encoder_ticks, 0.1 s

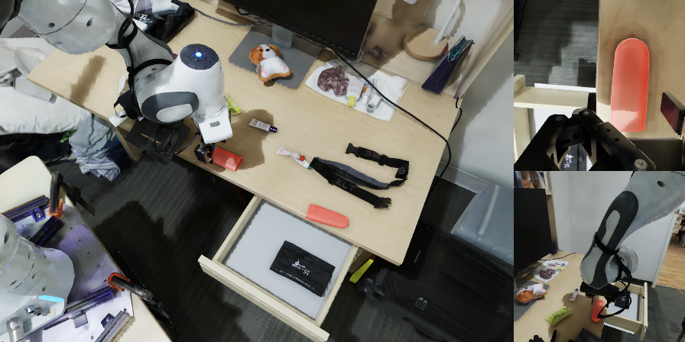R joints 31 29 -24 -135 32 159 48, 491 14 57, -1 0 -100, 93 37 -1, 65. Camera 231 -433 931, 30 34 -89, 74 -67 0
2403,2379,1769,516,2418,3859,2590,65

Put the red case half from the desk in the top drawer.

2349,2452,1828,563,2460,3891,2545,66
